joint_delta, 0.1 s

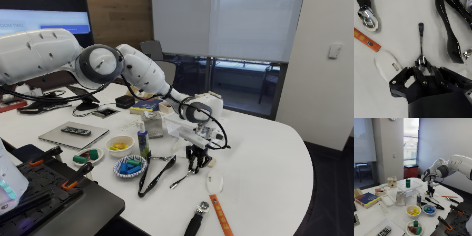R joints -17 81 -21 -55 20 113 -24, 561 -335 14, -33 11 -94, 23 97 3, 35. Camera -72 -651 614, 76 48 -43, 53 -85 -2

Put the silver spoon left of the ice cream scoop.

R507472496470498503491465
